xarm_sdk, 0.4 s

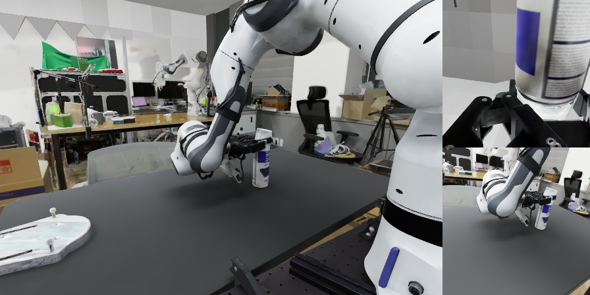R 531 -118 181, -12 -98 18, 99 -12 1, 58. Camera -125 439 358, 84 -48 -24, -49 -87 0
arm.set_servo_cartesian([531.0, -118.0, 181.5, 1.9, 79.8, -95.0])
arm.set_gripper_position(564)

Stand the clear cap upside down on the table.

arm.set_servo_cartesian([530.7, -115.7, 226.8, -11.7, 80.1, -108.6])
arm.set_gripper_position(180)
